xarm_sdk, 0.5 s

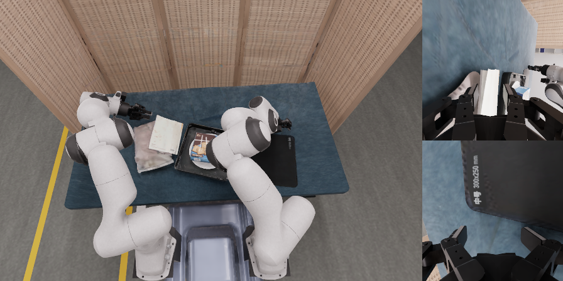R 568 -394 26, 3 -55 -83, 8 83 -55, 77. L 643 344 83, 2 -87 -50, 2 -50 87, 36. Camera -126 -23 1209, 47 1 -88, -1 -100 -2
right.set_servo_cartesian([567.7, -394.0, 25.8, -146.5, 3.8, 176.9])
right.set_gripper_position(767)
left.set_servo_cartesian([642.8, 344.0, 82.8, 119.9, 0.3, 1.4])
left.set_gripper_position(358)

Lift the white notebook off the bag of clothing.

right.set_servo_cartesian([572.1, -392.8, 82.3, -147.4, 3.9, 176.7])
right.set_gripper_position(763)
left.set_servo_cartesian([644.7, 335.8, 53.9, 119.9, 0.4, 1.4])
left.set_gripper_position(359)
